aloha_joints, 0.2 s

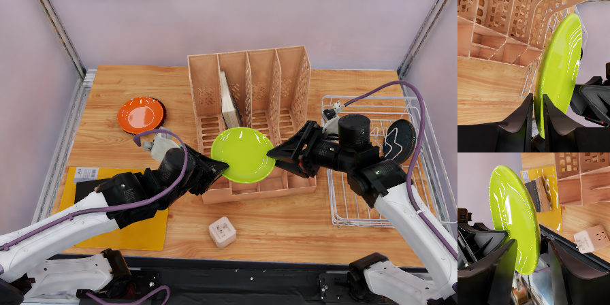R joints 23 59 51 -21 -30 64, 241 -86 260, 51 75 -43, -8 -45 -89, 35. L joints -57 59 54 -28 -23 -88, 213 44 257, 75 -43 -51, 29 -48 83, 6. Camera -172 8 961, 52 2 -86, 2 -100 -1
[-0.992, 1.022, 0.939, -0.480, -0.407, -1.534, 0.08, 0.396, 1.025, 0.882, -0.359, -0.525, 1.120, 0.42]

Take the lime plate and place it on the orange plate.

[-0.971, 1.009, 0.929, -0.464, -0.391, -1.540, 0.00, 0.369, 1.019, 0.894, -0.399, -0.552, 1.099, 0.43]
